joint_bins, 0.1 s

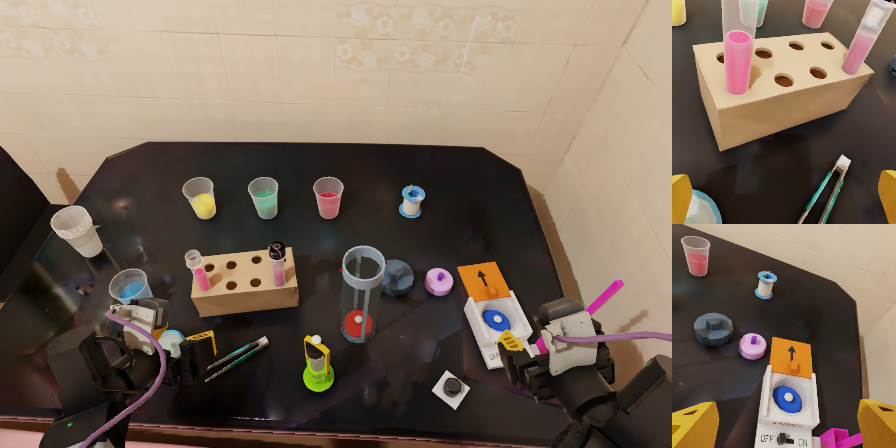R joints -44 32 38 -38 -49 -43, 222 -290 243, 92 16 -35, 27 -92 28, 68. L joints 27 37 13 -12 43 11, 245 246 117, 84 -34 -42, -27 -94 23, 93. Camera -61 -31 788, 64 4 -77, 7 -100 0

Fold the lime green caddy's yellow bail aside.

141 131 132 122 133 122 186 126 137 134 123 116 130 255
